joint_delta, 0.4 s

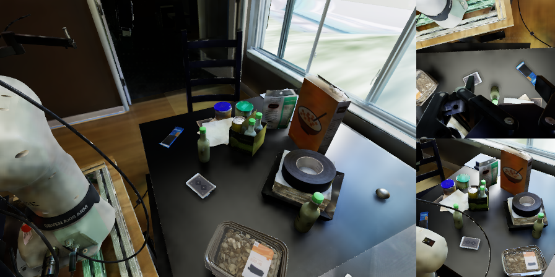R joints 5 -39 19 -136 13 87 33, 256 170 476, -20 -4 -98, 22 97 -8, 87. Camera 142 -403 627, 39 65 -65, 85 -53 -2

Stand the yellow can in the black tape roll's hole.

R474547507496493562534500
